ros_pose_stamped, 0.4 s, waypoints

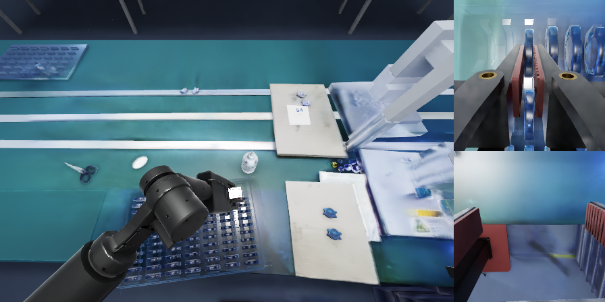R 444 -434 115, 1 1 -100, 1 -100 -1, 86. L 633 129 45, 12 -41 -90, -99 -13 -7, 8. Camera 508 165 641, 46 1 -89, 1 -100 -1
right_pose: {position: {x: 0.4440, y: -0.4339, z: 0.1148}, orientation: {x: -1.000, y: -0.004, z: -0.003, w: 0.005}}
right_gripper: {position: 0.0856}
left_pose: {position: {x: 0.6332, y: 0.1291, z: 0.0448}, orientation: {x: 0.727, y: -0.650, z: 0.188, w: 0.117}}
left_gripper: {position: 0.0077}

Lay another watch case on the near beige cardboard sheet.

right_pose: {position: {x: 0.4458, y: -0.4330, z: 0.1158}, orientation: {x: -1.000, y: -0.004, z: -0.002, w: 0.005}}
left_pose: {position: {x: 0.6298, y: 0.1262, z: 0.0728}, orientation: {x: 0.727, y: -0.651, z: 0.187, w: 0.116}}
left_gripper: {position: 0.0046}
